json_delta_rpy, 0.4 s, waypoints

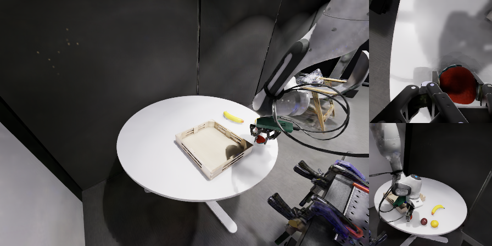R 480 -141 23, -3 1 -100, 86 51 -2, 42. Camera 280 487 526, 68 -46 -57, -58 -81 -4

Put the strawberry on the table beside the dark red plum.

{"arm": {"position": {"x": 5.7, "y": -4.9, "z": -8.1}, "rotation": {"roll": -0.2, "pitch": -1.7, "yaw": 0.3}, "grip": 0.03}}
